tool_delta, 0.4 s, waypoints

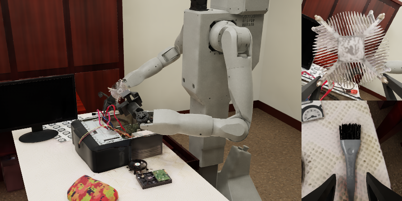R -318 859 2140, -57 82 -8, -16 -1 99, 42. L -138 577 1621, -50 -24 83, 82 -44 37, 82. Base. Head 0 48. Camera 881, 0 34 94, 100 0 0

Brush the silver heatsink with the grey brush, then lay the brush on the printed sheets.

R498500507500500500501 L500500500500500500488 B500500500
